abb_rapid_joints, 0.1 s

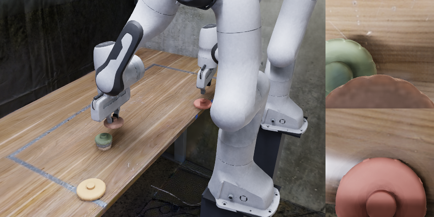R joints 8 -9 0 -174 0 166 45, 296 -211 99, 0 0 -100, 13 -99 0, 76. L joints -2 10 1 -142 0 150 41, 473 243 123, -2 1 -100, 6 -100 -1, 21. Camera -216 1042 757, 44 -75 -50, -86 -51 0
T_ROB_R: MoveAbsJ [7.5,-8.5,-0.4,-174.2,-0.1,165.7,45.1], vmax, fine, tool0;
T_ROB_R: g_MoveTo 76.0;
T_ROB_L: MoveAbsJ [-1.5,9.6,0.8,-142.0,0.2,150.4,40.7], vmax, fine, tool0;
T_ROB_L: g_MoveTo 20.7;

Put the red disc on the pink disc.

T_ROB_R: g_MoveTo 77.7;
T_ROB_L: MoveAbsJ [-0.1,7.1,1.4,-144.4,-0.6,151.6,43.8], vmax, fine, tool0;
T_ROB_L: g_MoveTo 16.4;
